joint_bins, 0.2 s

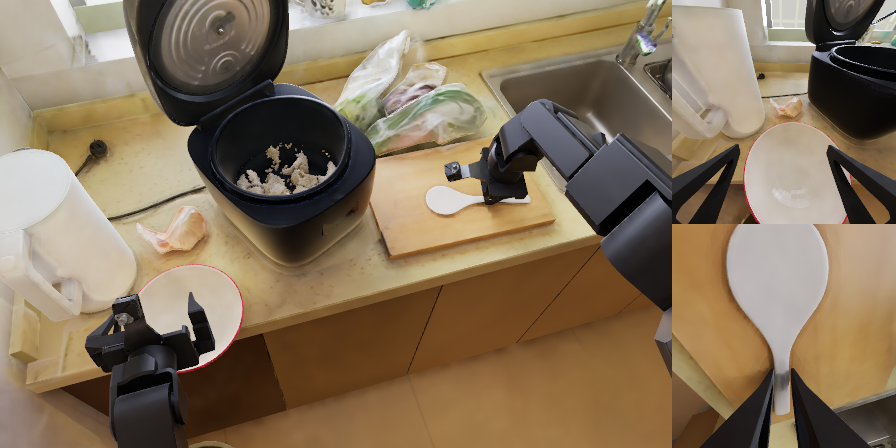R joints -63 28 56 -28 0 69 29, 575 -366 33, 12 -2 -99, 96 -25 12, 18. L joints -1 -6 2 113 6 0 -43, 449 239 146, 94 1 -34, 1 -100 -1, 99. Camera 113 71 773, 54 -15 -83, -27 -96 0

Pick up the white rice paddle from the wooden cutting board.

127 127 130 130 130 129 123 33 128 128 128 128 128 128 128 252
